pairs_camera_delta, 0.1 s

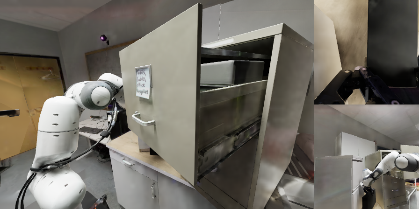R 91 249 912, 36 92 17, -15 23 -96, 56. Camera 652, -5 -97 -23

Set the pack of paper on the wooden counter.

position x=-8 y=+1 z=-16 rotation rx=+0.6 ry=+1.7 rz=+1.3 grip=-39
